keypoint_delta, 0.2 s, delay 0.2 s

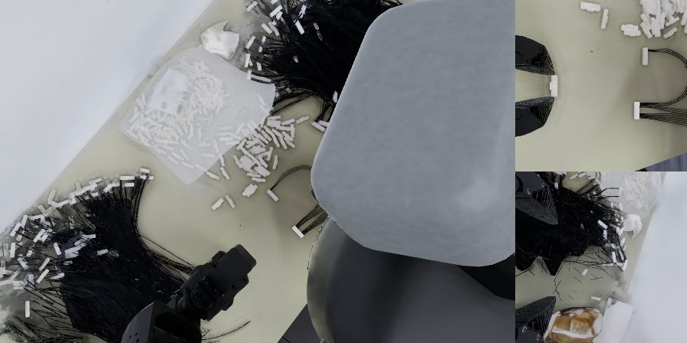R 256 693 515, -54 83 16, 29 0 96, 92. L -46 920 -40, 31 91 29, 69 0 -73, 28. Camera 937, 0 99 17, 100 0 0

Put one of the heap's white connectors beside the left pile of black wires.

L500503500493500509507500494
